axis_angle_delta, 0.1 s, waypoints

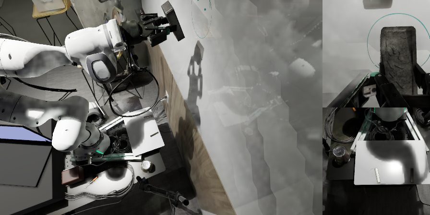R 480 67 700, 100 -4 5, 4 100 2, 45. Camera 277 -404 1019, 17 47 -87, 94 -33 0

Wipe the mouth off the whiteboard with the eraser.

position: -0.5 0.1 -0.3; rotation: -0.89 -0.10 0.44 1.6; gripper: 0.6
